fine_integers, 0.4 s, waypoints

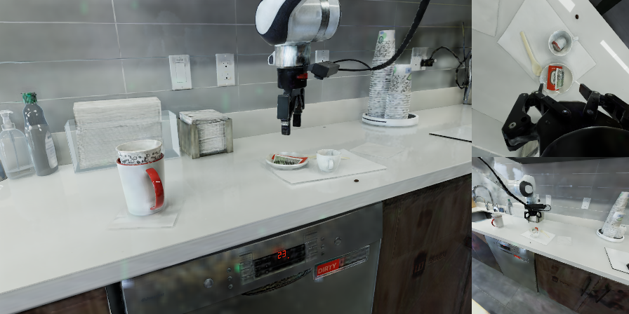R 705 -37 102, 1 -2 -100, -63 77 -3, 88. Camera 33 399 286, 88 -36 -30, -39 -92 -4
70516,-3705,10228,-10542,29537,-417,8766

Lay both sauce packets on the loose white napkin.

72626,-3735,8379,-10826,29502,57,8766
